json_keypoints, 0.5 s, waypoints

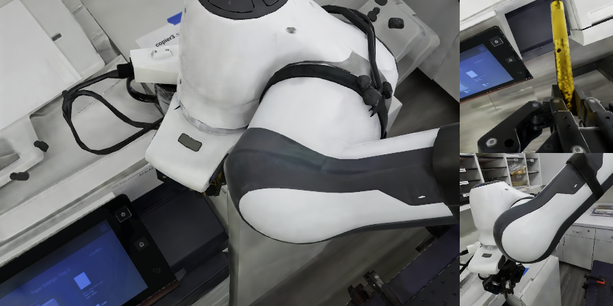R 427 261 178, 7 9 -99, -43 -90 -11, 18. Camera 194 413 780, 37 -30 -88, -63 -77 0
{"arm": {"points": [417.6, 250.0, 297.4, 434.7, 277.9, 180.4, 418.5, 243.9, 176.1]}}

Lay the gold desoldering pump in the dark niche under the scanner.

{"arm": {"points": [387.4, 274.7, 102.6, 423.4, 282.6, -12.0, 422.0, 262.6, -12.1]}}
